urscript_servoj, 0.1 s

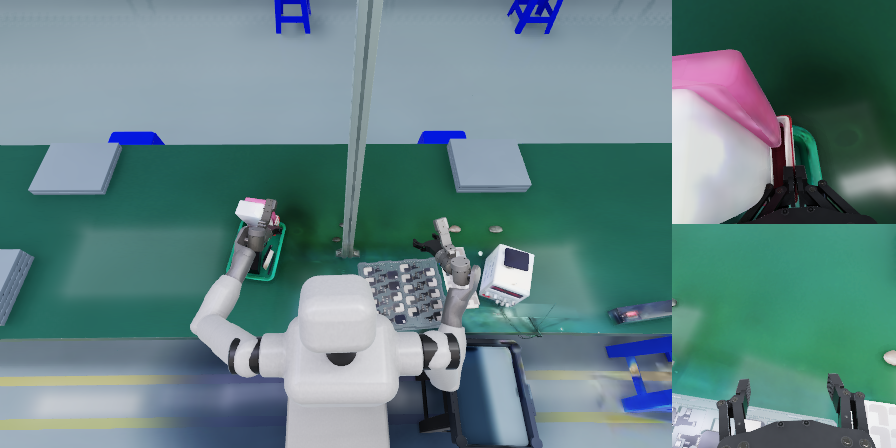R joints -6 18 22 -115 -10 55 48, 463 -338 193, 77 20 -60, 27 -96 2, 72. L joints -32 38 36 -81 -59 50 16, 584 255 84, 63 -13 -77, -21 -98 -1, 2. Camera -151 25 1402, 49 -2 -87, -2 -100 1
servoj([-0.1098, 0.3119, 0.3886, -2.0148, -0.1788, 0.9580, 0.8452]) # right
rq_move(0) # right
servoj([-0.5533, 0.6602, 0.6346, -1.4155, -1.0337, 0.8660, 0.2715]) # left
rq_move(247) # left

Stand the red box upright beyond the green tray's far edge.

servoj([-0.6858, 0.5690, 0.6808, -1.2218, -0.9881, 0.8545, 0.2191]) # left
rq_move(255) # left
